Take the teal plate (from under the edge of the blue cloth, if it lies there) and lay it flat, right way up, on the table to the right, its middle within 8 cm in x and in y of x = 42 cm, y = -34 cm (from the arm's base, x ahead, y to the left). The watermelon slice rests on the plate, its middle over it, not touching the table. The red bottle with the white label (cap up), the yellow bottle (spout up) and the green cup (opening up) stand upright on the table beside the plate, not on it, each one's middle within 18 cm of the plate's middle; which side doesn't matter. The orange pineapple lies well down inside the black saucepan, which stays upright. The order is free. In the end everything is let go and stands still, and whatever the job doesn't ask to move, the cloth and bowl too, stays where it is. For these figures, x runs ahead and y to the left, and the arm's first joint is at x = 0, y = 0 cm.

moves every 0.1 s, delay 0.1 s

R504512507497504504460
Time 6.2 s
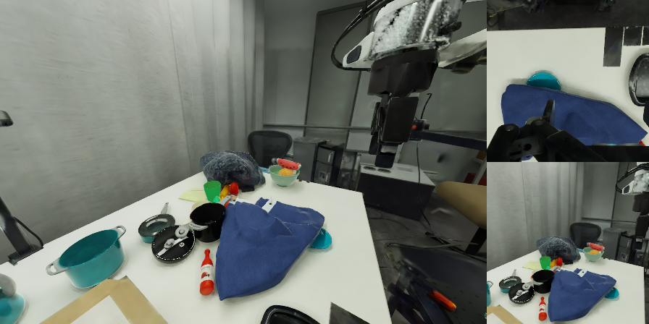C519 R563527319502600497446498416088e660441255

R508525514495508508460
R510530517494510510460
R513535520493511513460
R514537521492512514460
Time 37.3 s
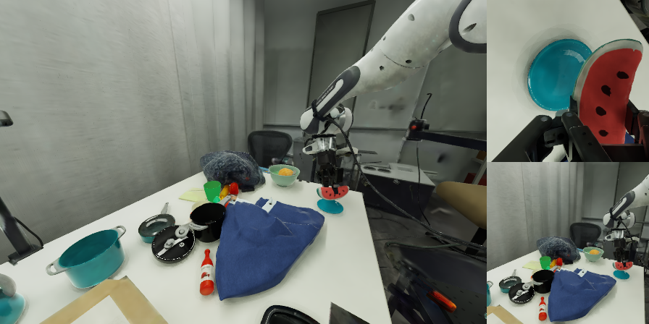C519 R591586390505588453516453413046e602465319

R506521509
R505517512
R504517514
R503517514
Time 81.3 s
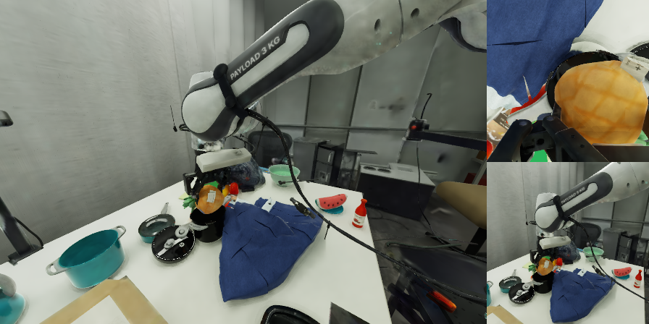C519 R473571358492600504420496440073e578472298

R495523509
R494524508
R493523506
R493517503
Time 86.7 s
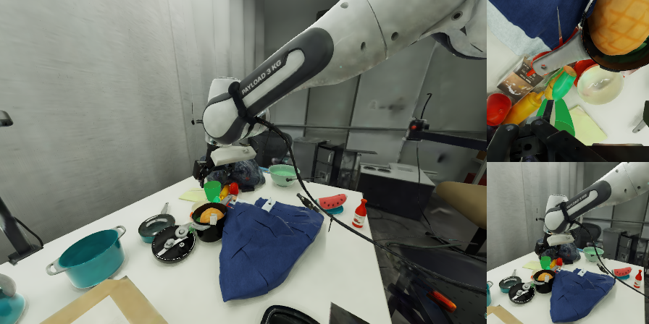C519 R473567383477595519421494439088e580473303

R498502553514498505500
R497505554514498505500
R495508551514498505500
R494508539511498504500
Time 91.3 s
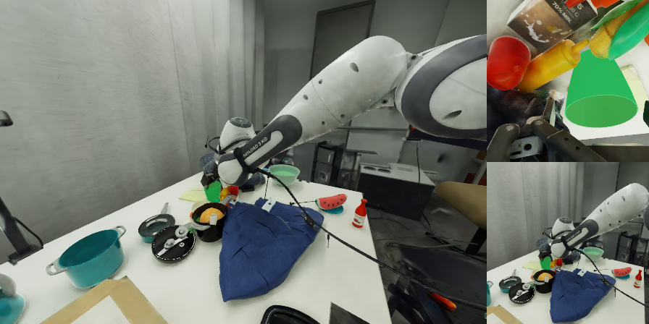C519 R467586410465583542424501435088e574494313

R486508512
R488504510
R490503508
R491503507
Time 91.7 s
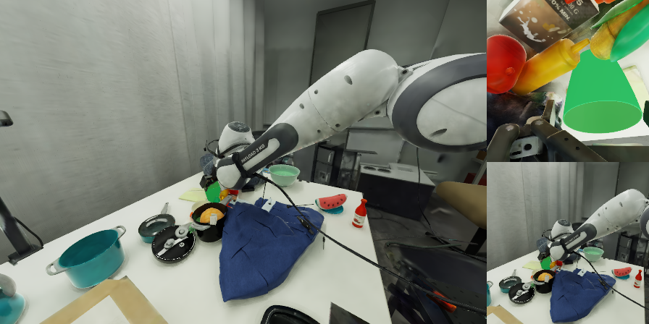C519 R466587411464583543424501435088e573498314

R491504507
R492503506500500502460
R492500504500500502460
R493497503500500502460
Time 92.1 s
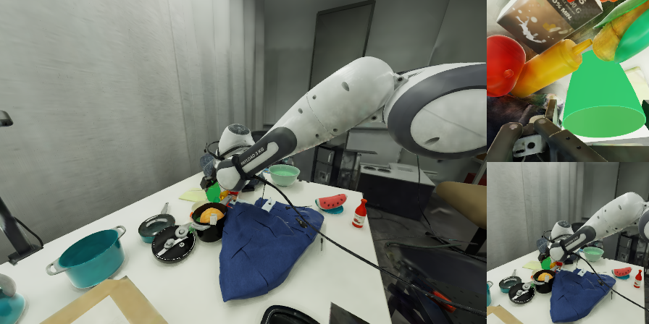C519 R465589413463582543424500435075e573500314

R495495501500500501460
R497497499500500500460
R499497499500500500460
R500498498
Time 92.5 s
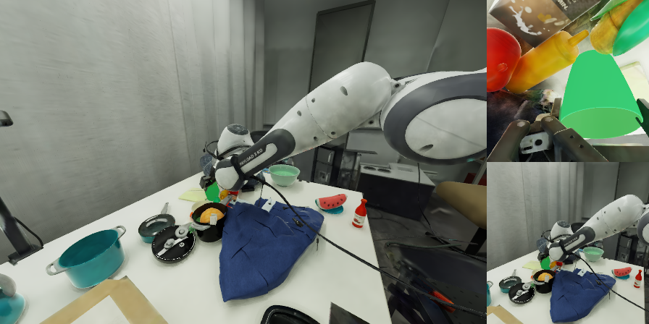C519 R464588413462582543424500435075e573502315

hold
R501500498
R501500499
R506481495
R511462491
R516445487
R522434482
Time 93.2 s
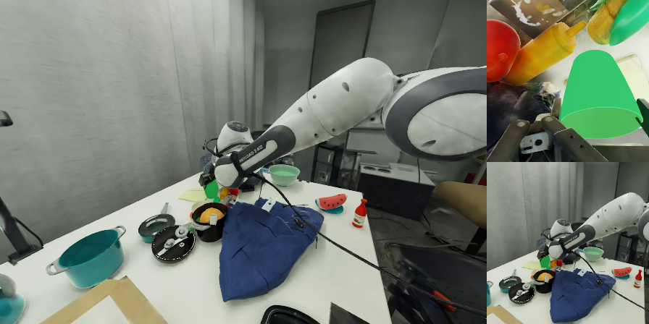C519 R463579413461581544424499435075e574496314

R523450483
R523471484499500497490
R520491488499500496490
R517502491499499496490
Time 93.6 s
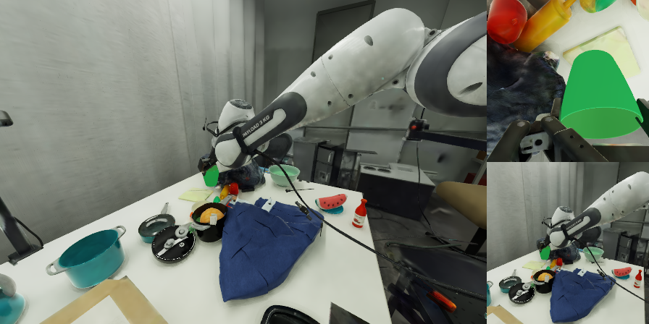C519 R465568411461581544424498435075e576487311

R514504494500499497490
R512502496
R509498497
R507497498
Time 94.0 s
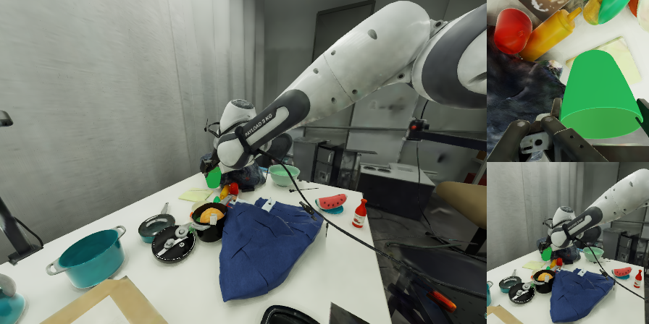C519 R468570410462582543424499435075e577485311

R504498498
hold
hold
R498501501
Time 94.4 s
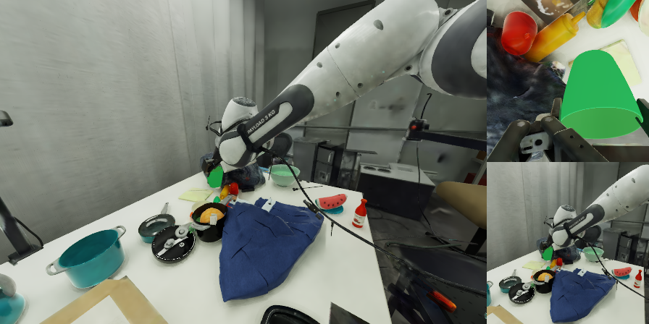C519 R469569409463582543424500435075e578483310

R498501502
R498500502
R498500502
R498501502
R498501502
R498501502
R498501502
R498501502
R498501502
R498501502
R498501502
R498501502
R498501502
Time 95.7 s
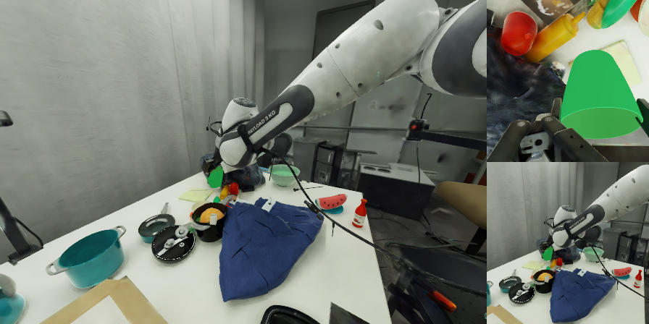C519 R469569409462582543424500435075e577483310

R498500501
hold
hold
hold
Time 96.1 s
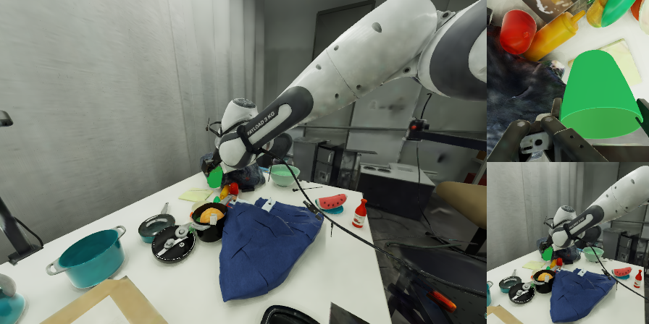C519 R469569409462582543425500434075e577483310

hold
hold
R520489501
R538477502
R552473502
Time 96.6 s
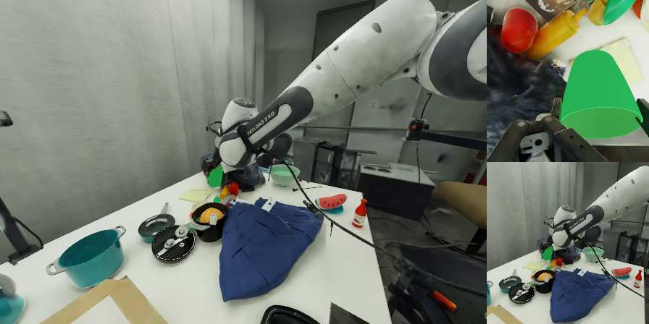C519 R470568411462581544424500435075e579481310

R559471497
R560474490
R558480484497499499490
R557485480497498499490
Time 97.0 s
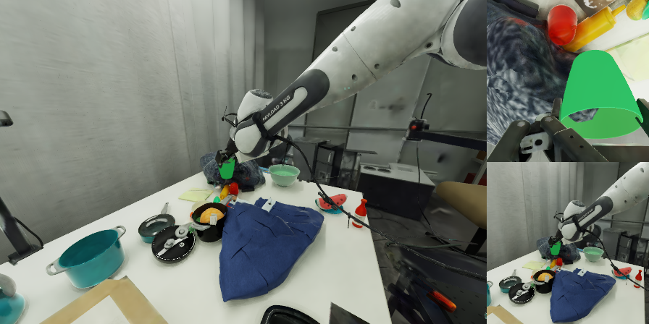C519 R485560417463581546423501436075e586472310

R556488479497498500490
R557492480497498500490
R558494480497498500490
R557495481497498500490
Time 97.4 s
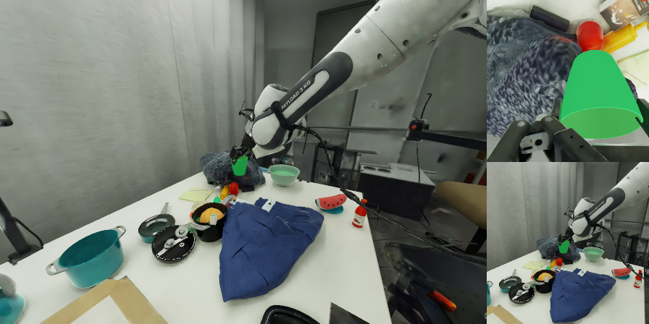C519 R502558418464581545423501436075e595463309

R556495481498498500490
R556495481498498500490
R555496481
R555496481
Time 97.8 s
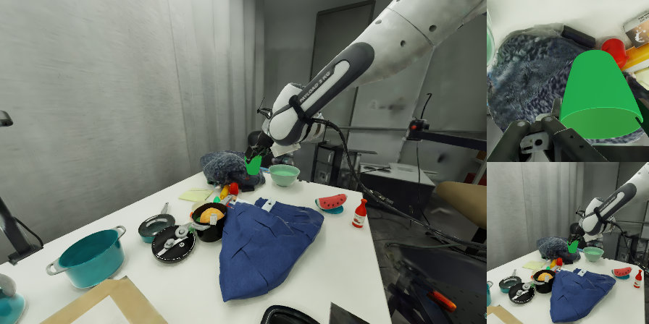C519 R516558418464582545423501436075e602458309

R554495482
R553495482
R553495482
R553496483
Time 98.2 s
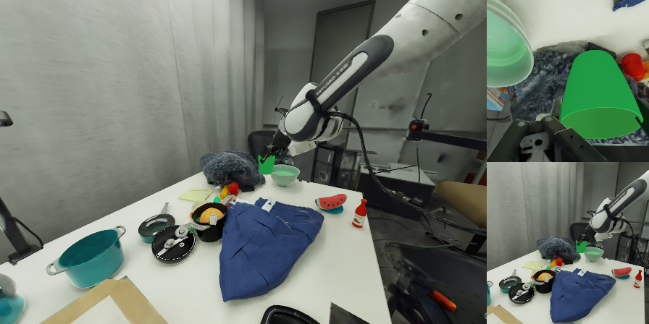C519 R531558419464582544423500436075e610453309

R553497483
R552502483
R550506484
R548510484
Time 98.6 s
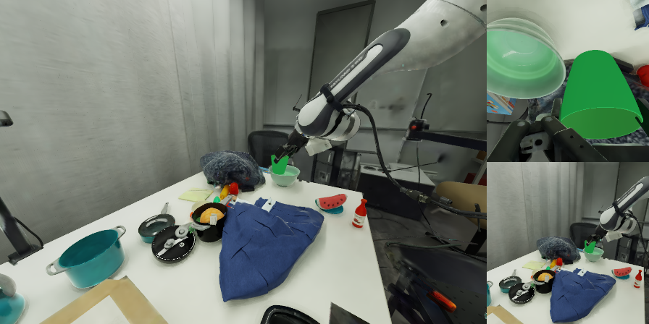C519 R546560420463582543423499436075e618450310

R545516485
R543521485
R541525486
R534532488
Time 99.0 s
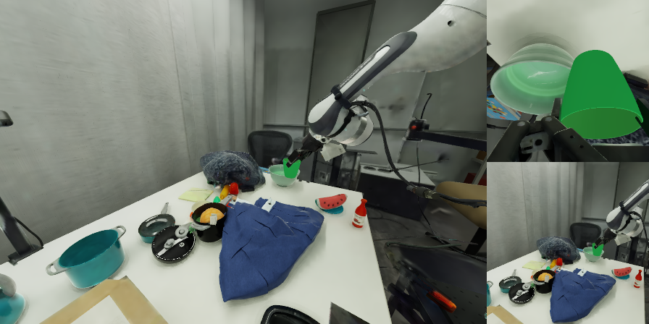C519 R561566419463582543423499436075e626451313

R526538489
R518539490
R510532491
R504527491
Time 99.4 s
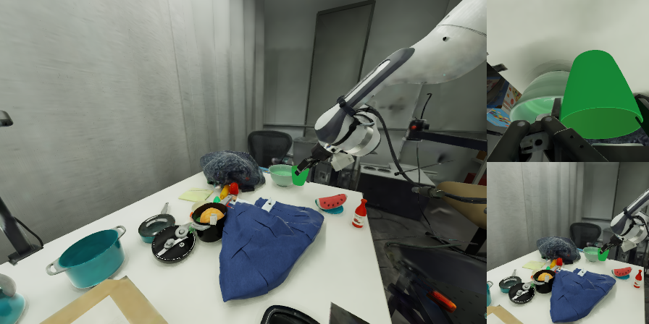C519 R568577419463582543423499436075e631454319

R500522491
R497518492
R496515492
R496513493
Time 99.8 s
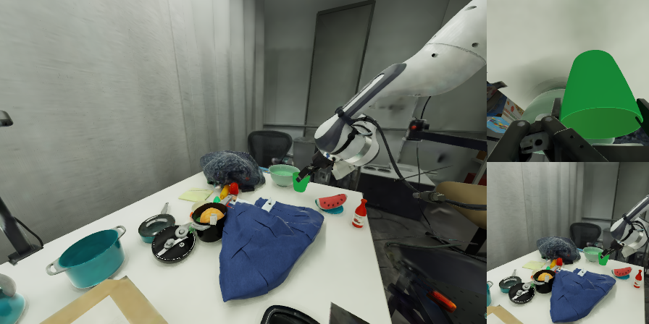C519 R568583418463583543423499437075e632457323

R496509494
R496508495
R496507496
R496505496501497500490
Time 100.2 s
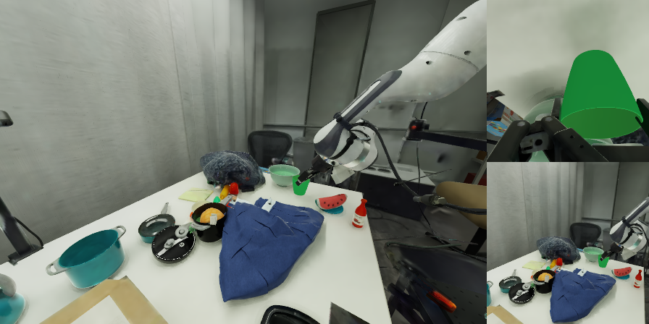C519 R569586418464583543423499437075e633459325

R496505496501497500490
R496505496501497500490
R496503496502497499490
R496501496502497499490
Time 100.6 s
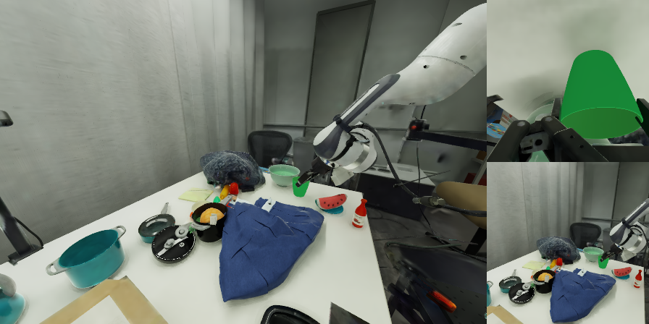C519 R569588418463583542423498436075e633460327

R496499496502498499490
R496498495
R495498495501498499514
R495499495501497499513
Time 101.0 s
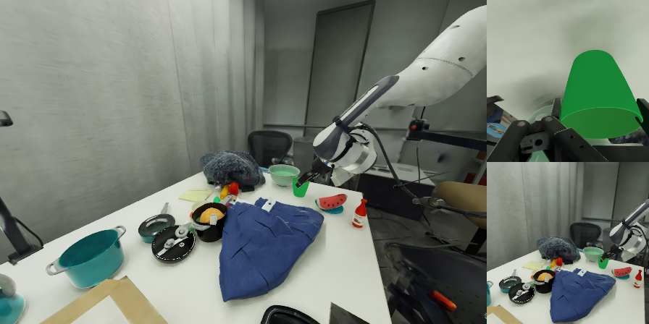C519 R569588418463583543423499436075e633461327

R496499495501498499513
R498499495501498500506
R500500495
R501501496
